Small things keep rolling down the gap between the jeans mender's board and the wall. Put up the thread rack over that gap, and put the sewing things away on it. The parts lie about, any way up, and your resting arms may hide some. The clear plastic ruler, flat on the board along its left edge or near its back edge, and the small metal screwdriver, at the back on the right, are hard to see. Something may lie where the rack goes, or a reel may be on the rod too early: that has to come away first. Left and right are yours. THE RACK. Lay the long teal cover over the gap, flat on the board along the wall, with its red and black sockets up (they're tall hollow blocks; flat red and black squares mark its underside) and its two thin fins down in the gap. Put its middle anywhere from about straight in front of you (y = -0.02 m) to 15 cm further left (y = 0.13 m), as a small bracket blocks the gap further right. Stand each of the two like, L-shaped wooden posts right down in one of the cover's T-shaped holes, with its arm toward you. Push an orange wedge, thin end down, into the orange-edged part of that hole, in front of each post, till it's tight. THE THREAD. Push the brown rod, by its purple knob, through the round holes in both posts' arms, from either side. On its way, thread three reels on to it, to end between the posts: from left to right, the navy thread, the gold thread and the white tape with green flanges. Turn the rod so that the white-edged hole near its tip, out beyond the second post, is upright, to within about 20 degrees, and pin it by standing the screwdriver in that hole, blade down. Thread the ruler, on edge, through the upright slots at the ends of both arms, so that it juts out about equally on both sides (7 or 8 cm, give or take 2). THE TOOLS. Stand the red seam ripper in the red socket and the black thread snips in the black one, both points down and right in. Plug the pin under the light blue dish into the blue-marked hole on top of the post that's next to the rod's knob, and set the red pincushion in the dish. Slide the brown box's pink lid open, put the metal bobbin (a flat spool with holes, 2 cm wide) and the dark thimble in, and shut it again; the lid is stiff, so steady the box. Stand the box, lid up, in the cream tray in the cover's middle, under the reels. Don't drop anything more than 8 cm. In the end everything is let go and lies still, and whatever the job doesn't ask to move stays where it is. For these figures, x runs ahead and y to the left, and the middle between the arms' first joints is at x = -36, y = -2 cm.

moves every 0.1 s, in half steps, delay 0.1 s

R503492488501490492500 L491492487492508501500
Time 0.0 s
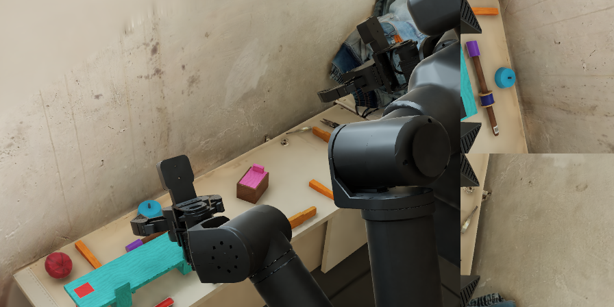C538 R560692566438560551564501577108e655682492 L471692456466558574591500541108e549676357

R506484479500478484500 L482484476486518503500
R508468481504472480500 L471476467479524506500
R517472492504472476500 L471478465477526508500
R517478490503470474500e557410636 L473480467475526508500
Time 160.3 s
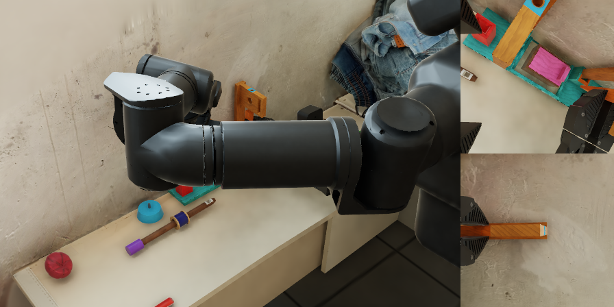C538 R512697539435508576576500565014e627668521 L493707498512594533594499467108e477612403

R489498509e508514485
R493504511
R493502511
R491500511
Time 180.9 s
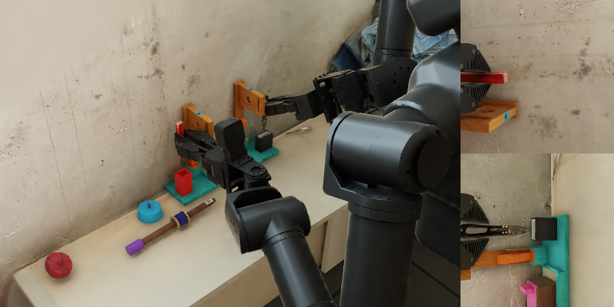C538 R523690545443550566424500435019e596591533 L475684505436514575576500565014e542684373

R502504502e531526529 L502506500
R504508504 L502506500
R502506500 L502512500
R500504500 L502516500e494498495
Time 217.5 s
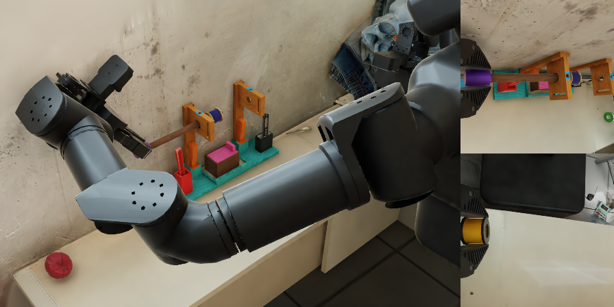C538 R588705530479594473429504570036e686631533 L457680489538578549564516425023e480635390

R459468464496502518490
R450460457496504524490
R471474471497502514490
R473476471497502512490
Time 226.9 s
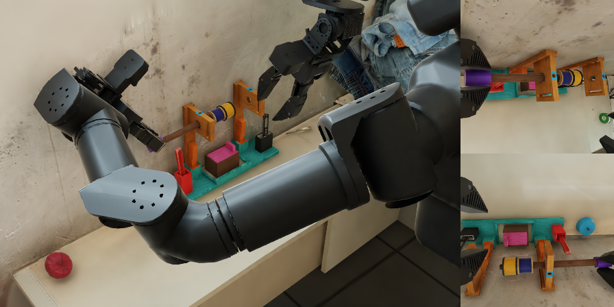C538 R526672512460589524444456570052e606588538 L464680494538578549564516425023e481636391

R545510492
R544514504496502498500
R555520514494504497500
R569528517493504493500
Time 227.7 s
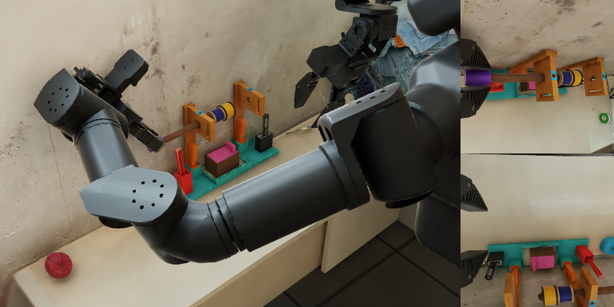C538 R546679517466592519444464575054e623591546 L464680494538578549564516425023e481636391

R536518526494502497500e545506511
R536518526494502497506e547504509
R545522537494504495507
R554528544493506493505
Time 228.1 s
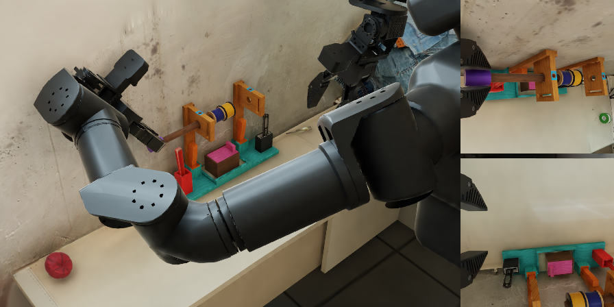C538 R554683524469594515445469577058e635594549 L464680494538578549564516425023e481636391

R536520526494504495500
R535520528496502498500
R545526535494502495500
R558532542493506493500
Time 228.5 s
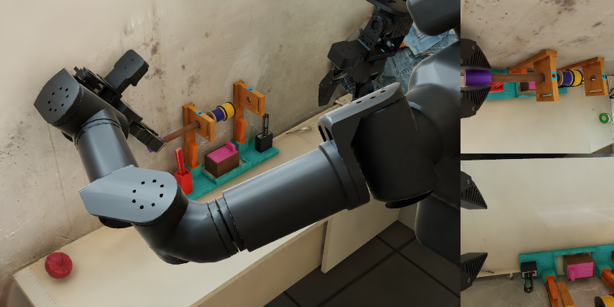C538 R561687530471595513445473579060e644597550 L464680494538578549564516425023e481636391

R538520526494504495500
R536520524494502497500
R543524534494502497500
R556530544492506495500
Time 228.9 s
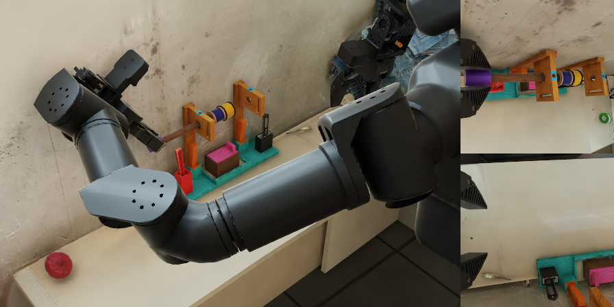C538 R571692538475596509446478581060e657601548 L464680494538578549564516425023e481636391

R536520526494504497500
R536520526496504498500
R543524534496502496500
R554528542494504495500
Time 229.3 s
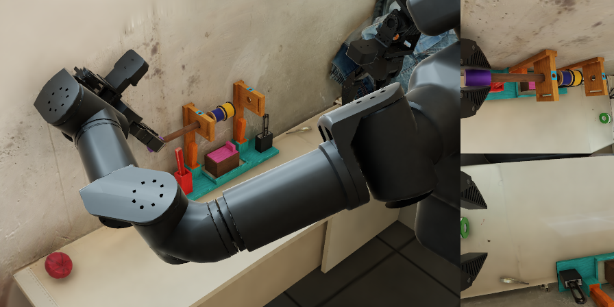C538 R579697544477597506447482583060e668604546 L464680494538578549564516425023e481636391

R535518528
R528524523496504498500
R522528522
R526530523
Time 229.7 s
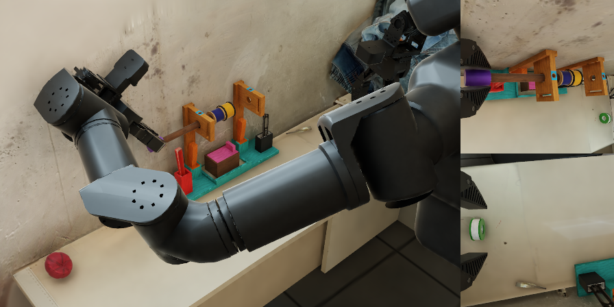C538 R585701550478598504447485584060e675606543 L464680494538578549564516425023e481636391

R522526516496502498500
R519522514
R511514511
R506514505
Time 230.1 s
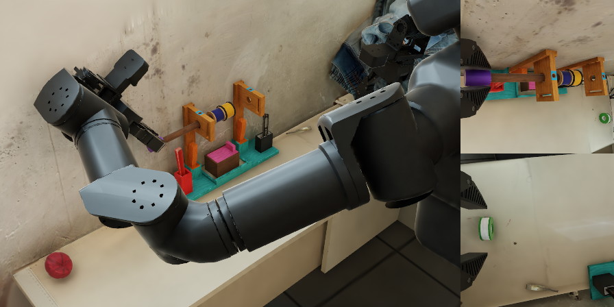C538 R588705552479598503448486584060e677608542 L464680494538578549564516425023e481636391

R502516504
R502518504
R502516502
R502516502
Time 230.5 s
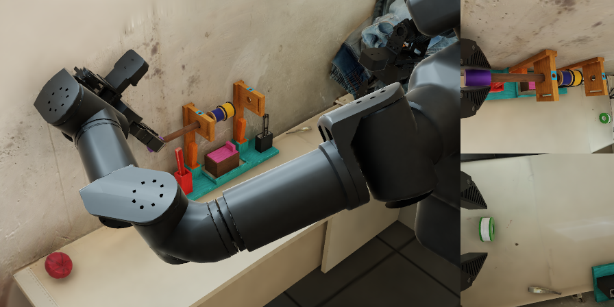C538 R589708552479598503448487584060e677609542 L464680494538578549564516425023e481636391

R502514502
R502510502
R500504502
hold
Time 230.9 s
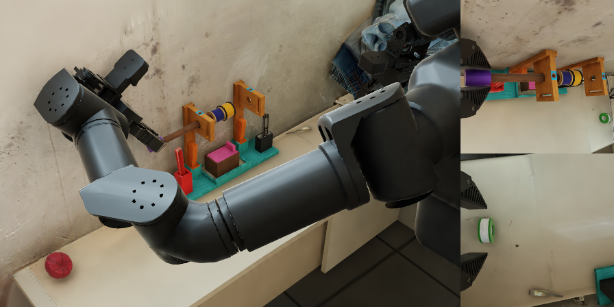C538 R589709552479598503448487584060e676609542 L464680494538578549564516425023e481636391

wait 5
R500514502
R498526502
R500536500
R500536500
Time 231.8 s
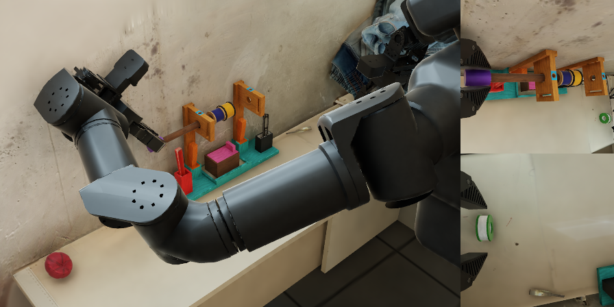C538 R588714554479598503448486584060e675610543 L464680494538578549564516425023e481636391

R500528498
R500522498
R500520498
R502520498
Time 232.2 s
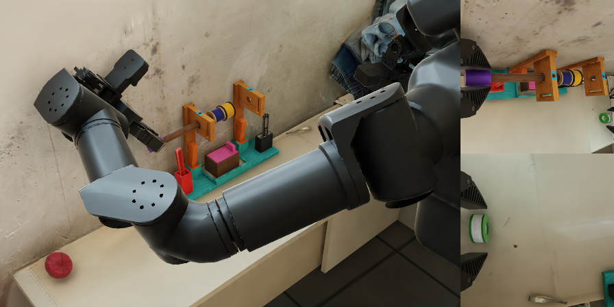C538 R588718554479598503448486584060e673611544 L464680494538578549564516425023e481636391

R500514498
R500512498
R500514498
R500516498
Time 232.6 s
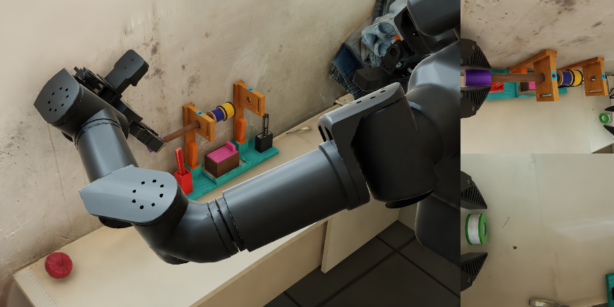C538 R587721554479598503448486584060e671611545 L464680494538578549564516425023e481636391

R500510498
R500504498500498500463
R500502498500498500463
R502502500500500500472
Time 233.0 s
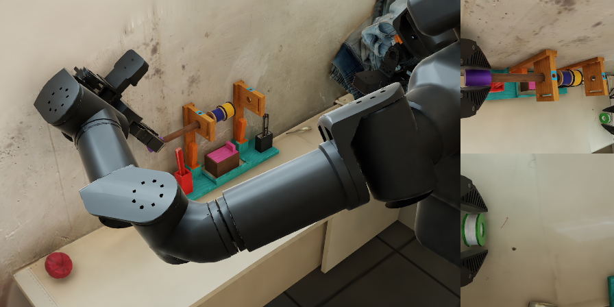C538 R587722554479598503448486584043e671611545 L464680494538578549564516425023e481636391

R502500500500500500481
R502500498500500500481
R502500498500500500481
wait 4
R498482498
R496462498
R477434488502498502490
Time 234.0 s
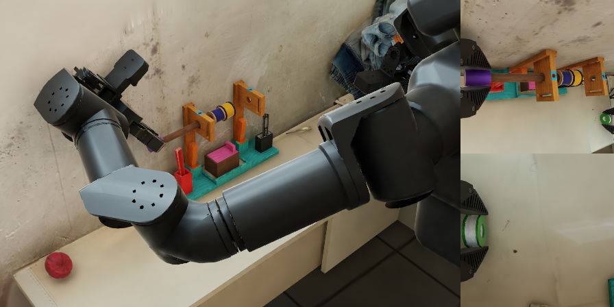C538 R588721553480598502447487584043e671611545 L464680494538578549564516425023e481636391

R458414476506498505490
R434416457509496507490
R419426446511494509490
R414432437511492509490e425490523
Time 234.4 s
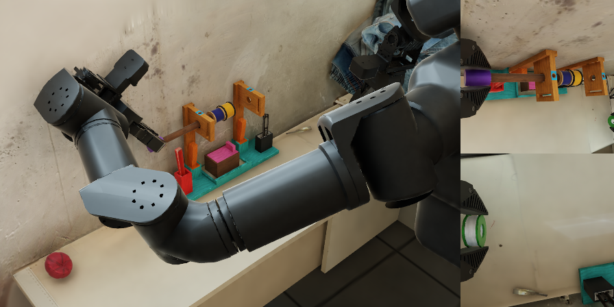C538 R578705545477597507448482583043e665607547 L464680494538578549564516425023e481636391

R416434437511492509490e417496522
R414438431509492509490
R414436433511492509490
R414434437511492511490
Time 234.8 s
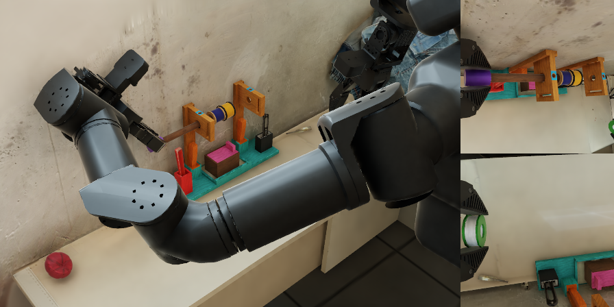C538 R563693532472595513445473579043e647604550 L464680494538578549564516425023e481636391

R414434437511492511490
R414436439511492509490
R411434443513492509490
R417444464511494509490e418440472
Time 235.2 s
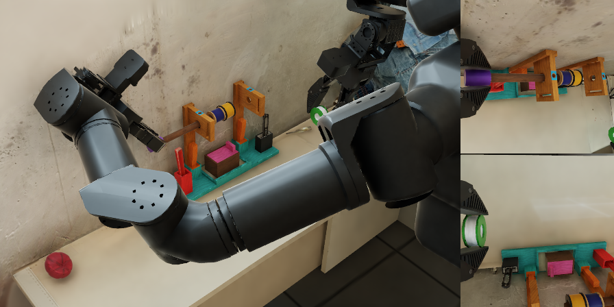C538 R547681519465592519443463574043e627597548 L464680494538578549564516425023e481636391

R423456482507496509490e441446472
R430460497509498507490
R454472497506498505490
R453480507506498505490
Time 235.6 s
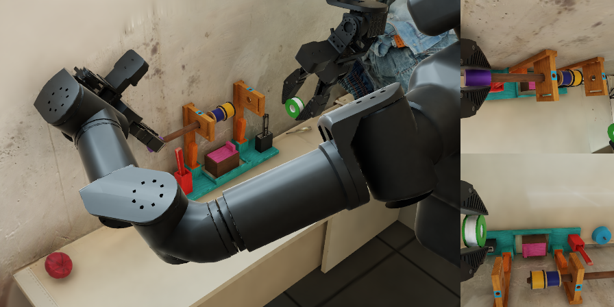C538 R534674516461589522443457571043e615590543 L464680494538578549564516425023e481636391

R439478522506498505490
R427474523506498505490e470478479
R452482513e481474484
R455496524506498505490
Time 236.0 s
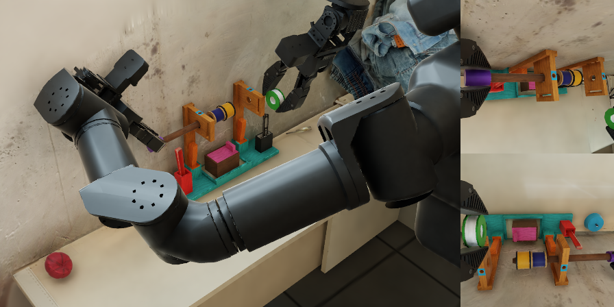C538 R523670520459588525443454568043e611588541 L464680494538578549564516425023e481636391

R446510535506498505490
R440516536504498504490
R462512520
R474520518
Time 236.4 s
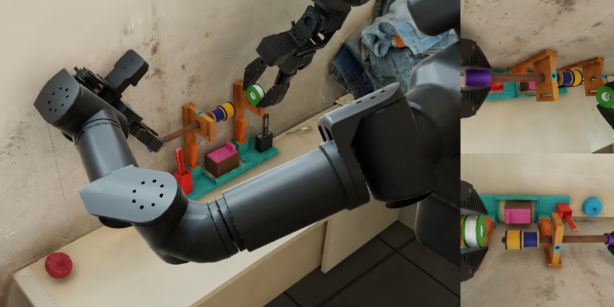C538 R513672527456586527444450566043e607589539 L464680494538578549564516425023e481636391

R472528517
R476532520
R480526514
R485520511
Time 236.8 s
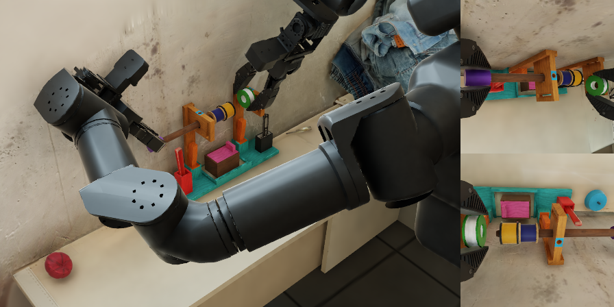C538 R509678530456586527444450566043e605591539 L464680494538578549564516425023e481636391

R489512505
R491510505
R489510505
R491512505
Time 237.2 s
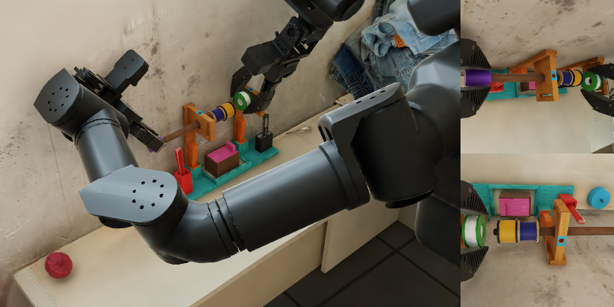C538 R508680532456586527444450566043e604592539 L464680494538578549564516425023e481636391

R492512503
R492512503
R492510503
R494506501e496516502
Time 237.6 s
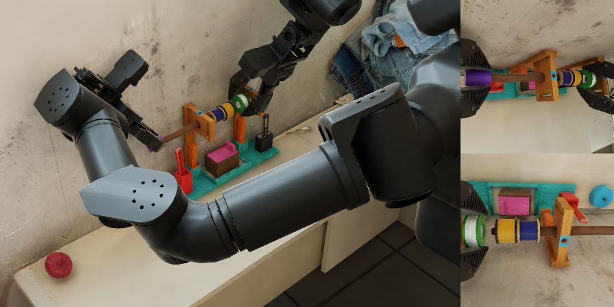C538 R506683533456586527444450566043e604594539 L464680494538578549564516425023e481636391

R496500500e498514502
R496498496
R496496500
hold
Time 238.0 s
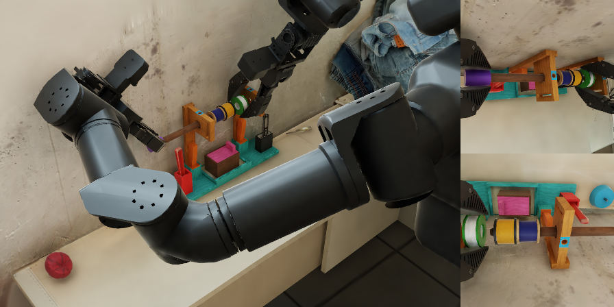C538 R506683533456586527443450566043e603595539 L464680494538578549564516425023e481636391

hold
R494498497502500500490 L506500503
R492498497 L509500507502500500490
R491500493 L515500512
R491500491 L519500514
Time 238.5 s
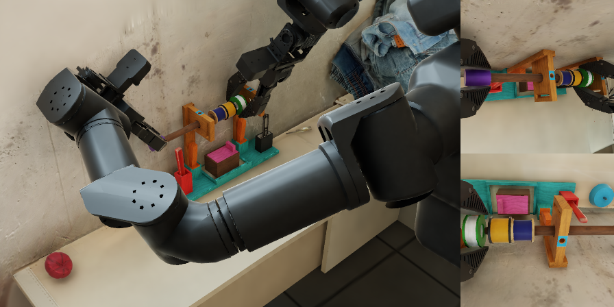C538 R505683533456585528444450565043e602596538 L465680496538578550564517425022e481636391

R495500493 L513500511
R498500496 L515500512
L515500512
L517500512
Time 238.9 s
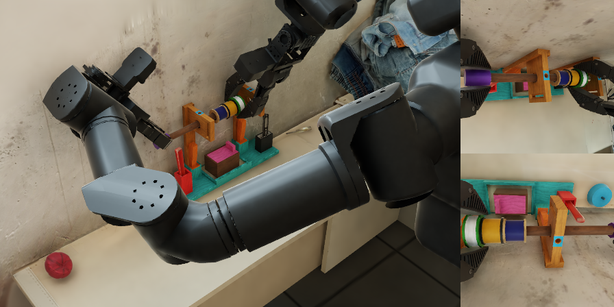C538 R504683532456585528444450565043e601596538 L468680498538578550564517425023e481637391

L511500509
Re498512502 L509500509
Re498512502 L511500509
L513500511
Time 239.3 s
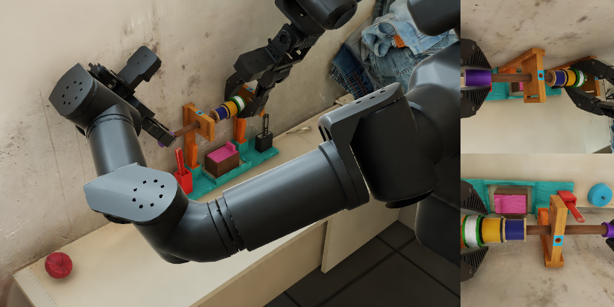C538 R504683532456585528444450565043e601597538 L469680499538578550564517425023e481637392

L513500509
L507500507
L504500502
hold
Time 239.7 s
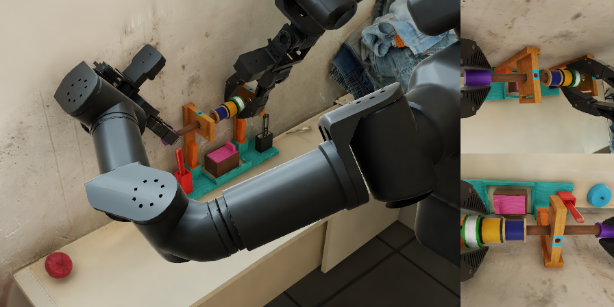C538 R504683532456585528444450566043e601597538 L471680500538578550564517425022e481637392

hold
hold
R500500500500502500514
R500500500500502500514
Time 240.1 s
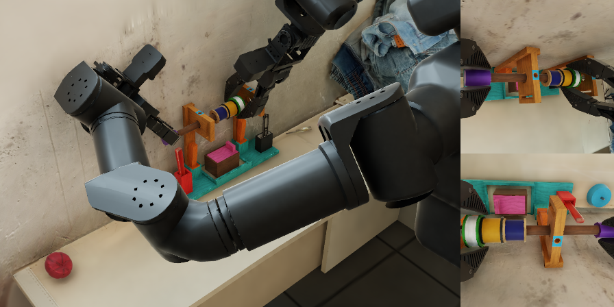C538 R504683532456585528444450566044e601597538 L471680501538578550564517425023e481637392

R498500500500500500512
R498500502500500500505
hold
hold
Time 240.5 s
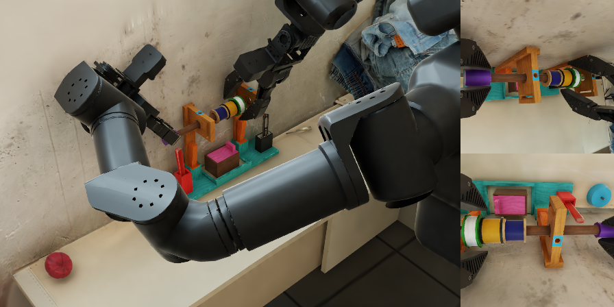C538 R504683532456585528444450566055e601597538 L471680501538578550564517425023e481637393

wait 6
L504498504
L507498507
L511498509
L509498509
L511498509
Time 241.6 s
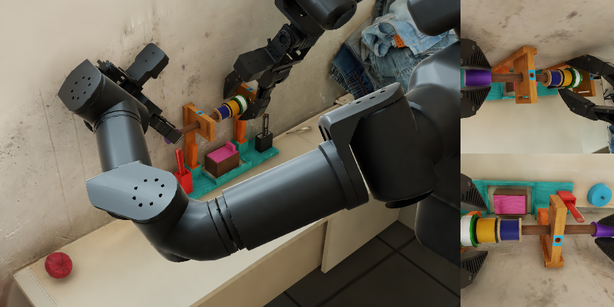C538 R504683532456585528444450566055e601597538 L473680502538578550564516425023e481637393

L511498509
L511498511
L511500511
L507500507
